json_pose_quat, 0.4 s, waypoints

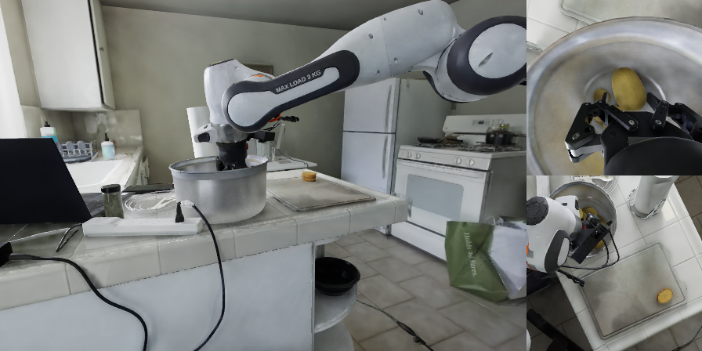R 770 211 35, 14 -24 -96, -98 7 -16, 87. Camera 219 692 243, 67 -71 -21, -73 -68 -3
{"arm": {"position": [0.770, 0.211, 0.035], "rotation": [0.028, 0.668, -0.731, 0.135], "gripper": 0.087}}

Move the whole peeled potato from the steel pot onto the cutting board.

{"arm": {"position": [0.772, 0.208, 0.035], "gripper": 0.061}}
